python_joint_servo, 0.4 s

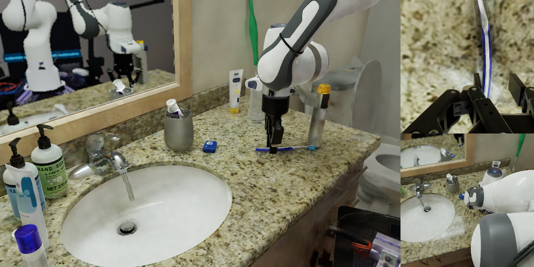R joints -43 12 5 -137 -1 148 -61, 394 -306 20, -2 2 -100, -39 92 2, 40. Camera 246 626 527, 33 -83 -45, -93 -37 0
arm.servo_j([-0.746, 0.215, 0.082, -2.383, -0.024, 2.585, -1.065])
arm.gripper.move(0.040)

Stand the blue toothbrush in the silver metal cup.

arm.servo_j([-0.745, 0.240, 0.080, -2.374, -0.026, 2.621, -1.063])
arm.gripper.move(0.000)
